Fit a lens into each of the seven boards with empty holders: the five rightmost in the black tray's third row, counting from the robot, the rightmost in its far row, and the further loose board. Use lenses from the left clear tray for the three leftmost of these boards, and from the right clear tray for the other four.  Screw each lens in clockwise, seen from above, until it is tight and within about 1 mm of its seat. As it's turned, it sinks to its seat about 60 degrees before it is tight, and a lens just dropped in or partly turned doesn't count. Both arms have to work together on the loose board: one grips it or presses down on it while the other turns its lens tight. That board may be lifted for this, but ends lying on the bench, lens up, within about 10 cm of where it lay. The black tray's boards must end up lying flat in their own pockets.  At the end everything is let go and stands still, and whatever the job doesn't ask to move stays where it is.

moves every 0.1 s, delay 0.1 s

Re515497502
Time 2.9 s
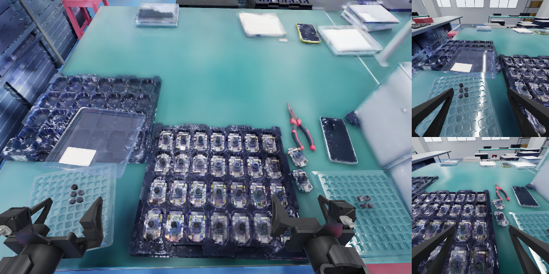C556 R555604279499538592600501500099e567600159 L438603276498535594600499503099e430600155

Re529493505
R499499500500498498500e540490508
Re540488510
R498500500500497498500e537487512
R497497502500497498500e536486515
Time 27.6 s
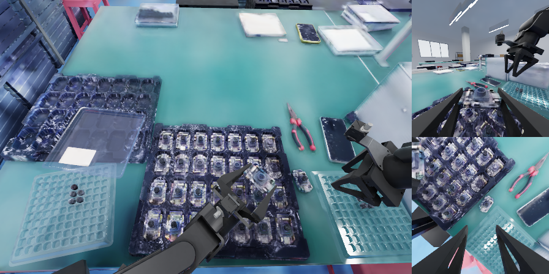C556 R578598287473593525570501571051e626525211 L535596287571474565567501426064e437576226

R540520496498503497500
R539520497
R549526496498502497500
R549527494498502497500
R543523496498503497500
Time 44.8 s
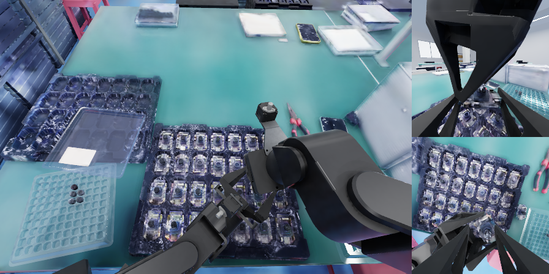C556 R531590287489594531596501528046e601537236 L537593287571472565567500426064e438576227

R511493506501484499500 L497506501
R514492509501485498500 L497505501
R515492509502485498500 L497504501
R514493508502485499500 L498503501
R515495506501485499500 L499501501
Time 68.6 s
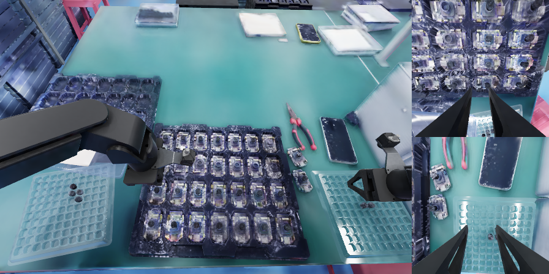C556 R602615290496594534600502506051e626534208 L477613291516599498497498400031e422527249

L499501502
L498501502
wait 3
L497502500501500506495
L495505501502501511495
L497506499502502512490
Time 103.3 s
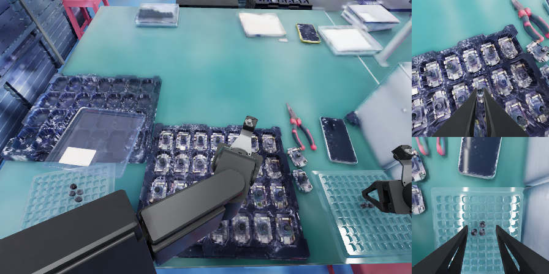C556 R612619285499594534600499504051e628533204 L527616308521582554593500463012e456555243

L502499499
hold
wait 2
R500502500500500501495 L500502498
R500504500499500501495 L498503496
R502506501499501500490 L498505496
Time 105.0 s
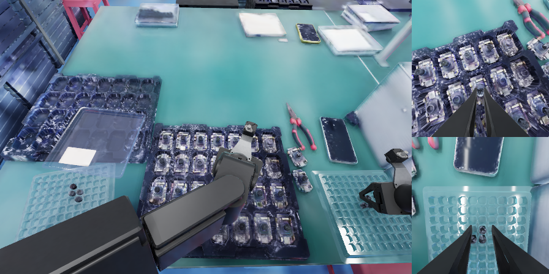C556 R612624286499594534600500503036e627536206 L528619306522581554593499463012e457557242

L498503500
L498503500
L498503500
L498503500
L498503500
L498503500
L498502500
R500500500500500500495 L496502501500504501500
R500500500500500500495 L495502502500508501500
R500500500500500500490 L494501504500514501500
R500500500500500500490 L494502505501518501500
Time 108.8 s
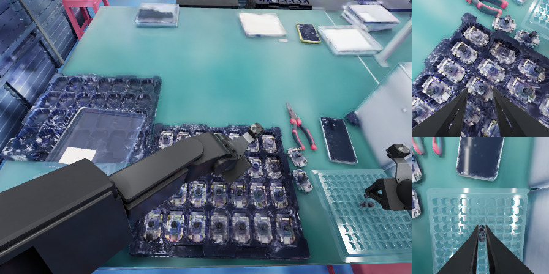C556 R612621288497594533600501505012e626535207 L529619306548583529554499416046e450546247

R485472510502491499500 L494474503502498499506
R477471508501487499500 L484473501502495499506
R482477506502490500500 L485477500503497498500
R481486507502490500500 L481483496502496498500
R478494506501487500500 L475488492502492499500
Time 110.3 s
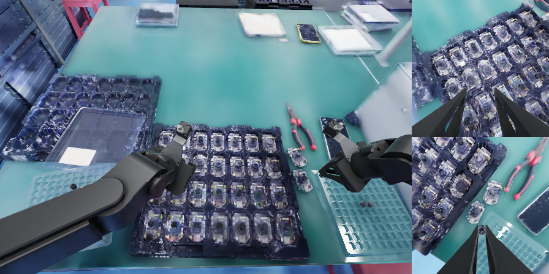C556 R577611297478594526578501562012e618533221 L489612299528582549586500450051e413552236

R477497511501489500500 L466492489502490499500
R477497511501488500500 L467493489502490499500
R477496511501488500500 L468493489501491498500
R476496512501489500500 L467492490501490499500
R476497512501489499500 L466491491502489499500
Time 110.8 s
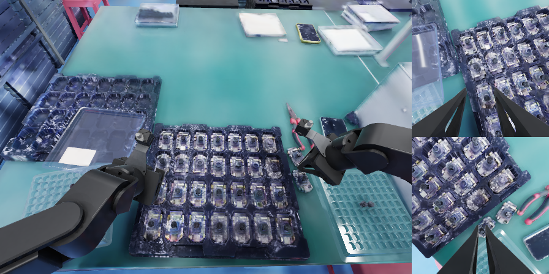C556 R564611300473594521562501578012e611534228 L471612294518582554595500469051e402554229

R476497511500489499500 L468492490502490499500
R476497511500489500500 L468493490501490499500
R477496513501489500500 L466492491501490499500
R478497512501489500500 L466491492502490499500
R480497512501490500500 L465493491502490499500
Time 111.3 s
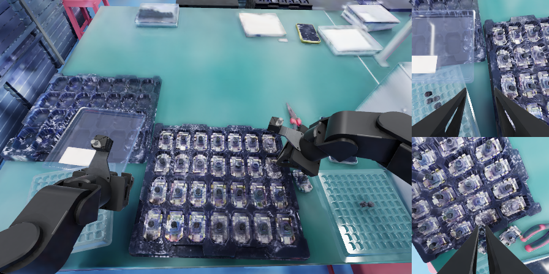C556 R551611303469594514543501590012e601534237 L453611290505582557599501489051e393554221

R483497511501492500500 L466494490501490499500
R485497510501493499500 L466493491501489499500
R488501508501494499500 L469497493502490499500
R490504507501495500500 L475502494502492499500
R494506506500497500500 L479506493500494499500
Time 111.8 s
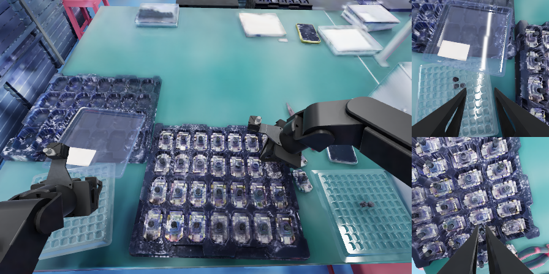C556 R541612306467594509528500596012e591533243 L436612286495582558600500509051e386555213

R498504505 L484503496501495499500
R500502505 L484500499502496500500
R501501503 L486501498501496500500
R502502502 L486502499500496501500
R501502501 L488501500500497501500
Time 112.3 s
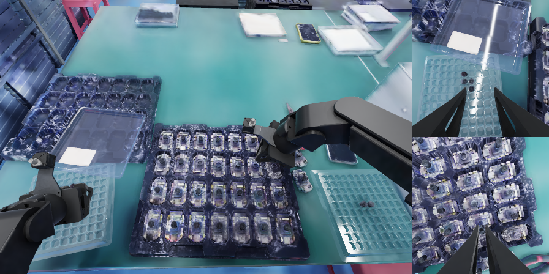C556 R540614307467594509526500596012e587534245 L430616283491582557599499516051e384557208

R501503501 L490500501501497500500
R500503501 L492502500
R500504501 L494503500
R500503500 L496503501
R501502499 L497501502
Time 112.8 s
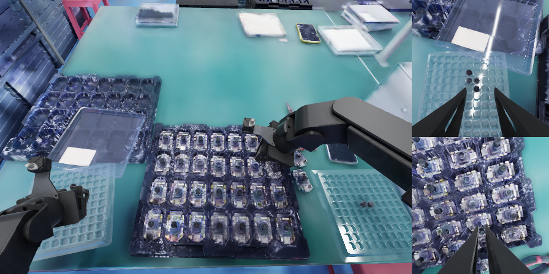C556 R540615308467594509527500596012e586534245 L427618282489582557598500519051e383558207

R501502499 L499498502
R501502499 L499497502
R501502499 L500496502
L499496502
R501502499 L499496502
L500496502
L501497502
L501497502
L501497501
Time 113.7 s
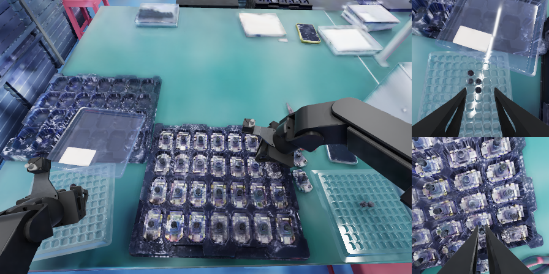C556 R540616308467594509527500596012e586534245 L426619283489582557598500520051e383558206

L501498501
hold
R498501497 L499501499500500500495
R496503494 L499504497500501500495
R496503494 L497505498500500500490
R497502496 L495507498499500501490
L495508497499500501491
R501498501 L494509498
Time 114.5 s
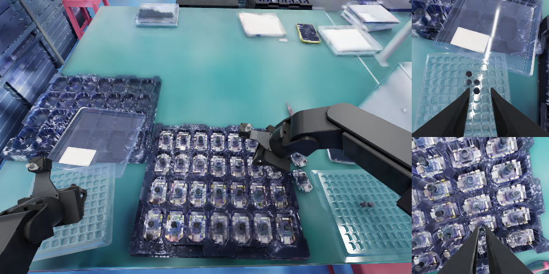C556 R538617306467594508526500597012e586535245 L427619283490581558598499518037e383558206

R503498501 L494511497
R503498501 L495510497
L497510498
L497510500
L496508500
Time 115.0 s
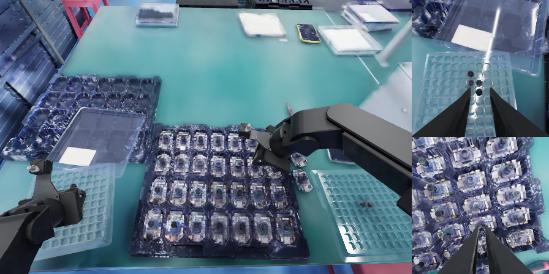C556 R538617306467594508526500597012e586535245 L425621283489581558598500518035e383559206

L498506499
L500505498
L501505498
L500505498
L501505498
L501503498
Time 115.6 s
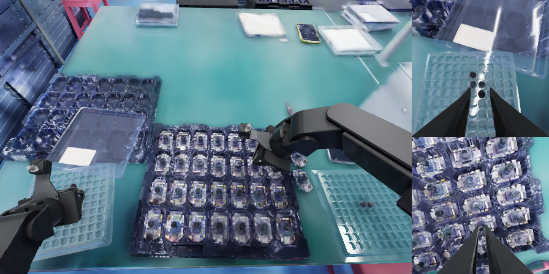C556 R538617306467594508526500597012e586535245 L424622283489581558598500519035e383559205

L501502499
hold
hold
hold
hold
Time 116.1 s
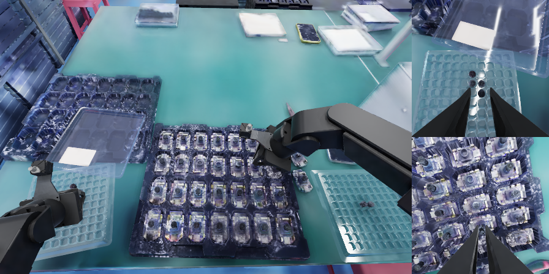C556 R539617306467594509526500596012e586535245 L424623283489581557598500519035e384559205

hold
R501500499 L501501500
R502500498 L502502499
R502502498 L502502499
R500504499
R498505500
R499506499
R498508499
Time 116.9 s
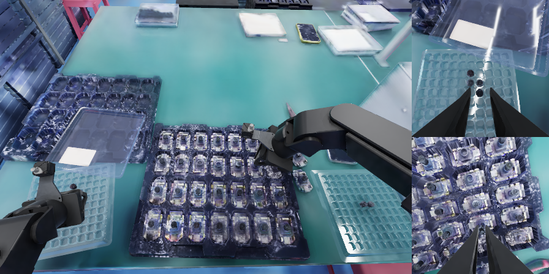C556 R539617306466594509526500597012e587535245 L425624283489581557598500519035e384560205

R498509498
R499511498
R497511497
R496509497
R494509496
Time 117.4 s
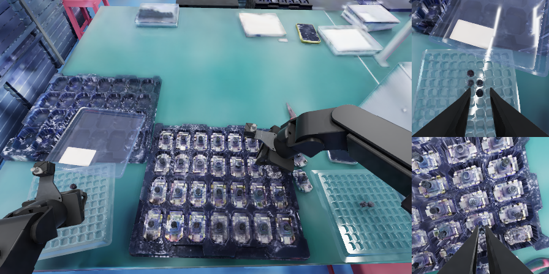C556 R541618307466593511528499596012e587536245 L425624283489581557598500519035e384560205

R494508496
R494508496
R494508496
R494509496
R495508496
R499507496
hold
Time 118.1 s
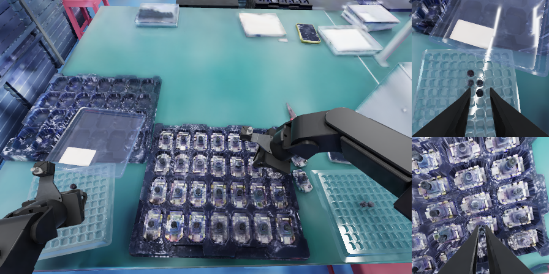C556 R539620306466594509526500596012e586537245 L425624283489581557598500519035e384560205

hold
hold
R498502499500504500500 L499499500500500500495
R496505497500508500500 L500499500500500500495
R493506493500513502500 L500499500500500500490
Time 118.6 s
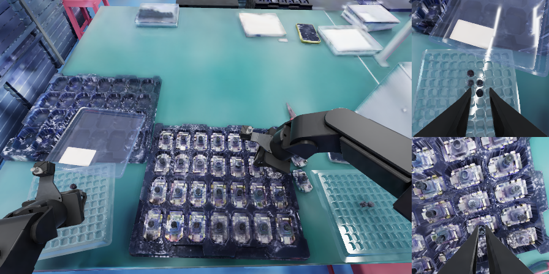C556 R539621307469594511531499595012e586537244 L425624283489581557598500519031e384560205

R492506490499517502500 L501499501500500500490
R496507488499518502500 L500499501500500500490
R494506489499517502500 L500499500500500500490
R495507488498517503500 L499500500500500500491
R495507489498517503500 L501500500500500500493
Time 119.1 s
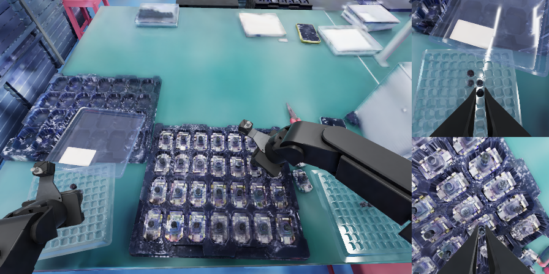C556 R538621308474594522560497580012e591542240 L425624283489581557598500519013e384560205

R496508489499517502500 L500500500500500500494
R496508489499517502500 L500500500500500500495
R496508488498517502500 L500500500500500500495
R495508488498518503500 L501500500500500500505
R496508489498518503500
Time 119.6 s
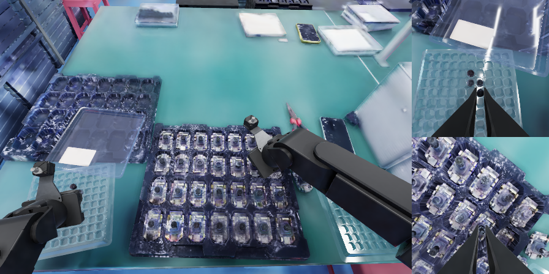C556 R539621308483593532584497554012e593548236 L425624283489581557598500519012e384560205

R495508490497517502500
R494507491497518502500
R494507492498518502500
R494506493498518502500
R494506494498518502500
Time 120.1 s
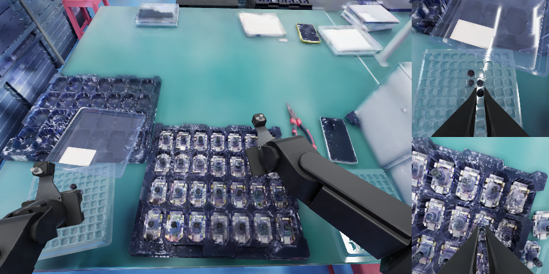C556 R540621308494593536598498522012e590553235 L425624283489581557598500519012e384560205

R493506495498518502500
R494505496498518502500
R494505497498518502500
R494506498498518502500
R495505499499518502500
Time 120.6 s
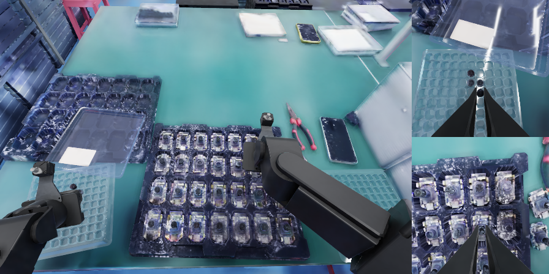C556 R541621308506593535599499487012e583557236 L425624283489581557598500519012e384560205

R495504499499519502500
R497504496499518502500
R499503494499517502500
R498503494499511502500
R497503497499505502500
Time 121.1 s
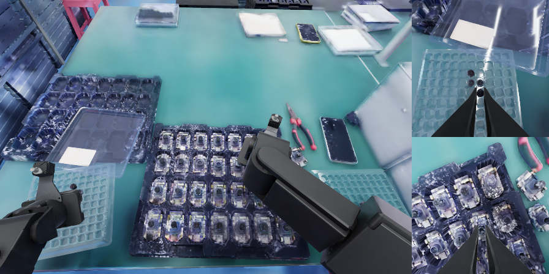C556 R541621308516593532591499458012e576560238 L425624283489581557598500519012e384560205

R498503498
R498503497
R498502497
R497502497
R498502498
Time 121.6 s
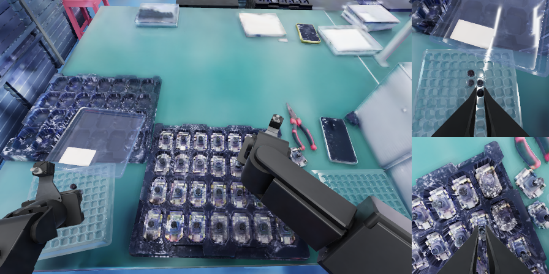C556 R541621307517593532590499456012e575560238 L425624283489581557598500519012e384560205

R498502498
R498502498
R499497501499500501536
R500491504499500501535
R501483512501491500528
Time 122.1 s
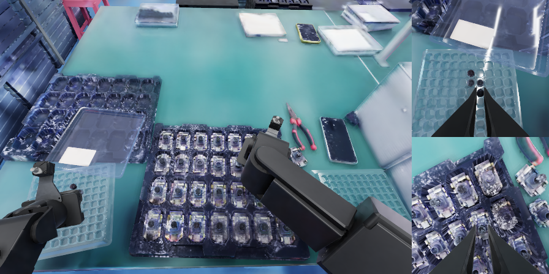C556 R541622306515594530589499455031e576560238 L425624283489581557598500519012e384560205

R502475518502483499509
R508469517504480498500
R516468514504481498500
R512474509503481499500
R506478508503480499500
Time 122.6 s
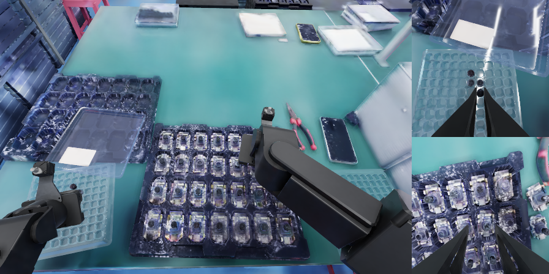C556 R539617309505595531599500484049e582555239 L425624283489581557598500519012e384560205

R502482507503480499500
R503485507504480499500
R502488507503481499500
R502489507503481499500
R500489508503481499500
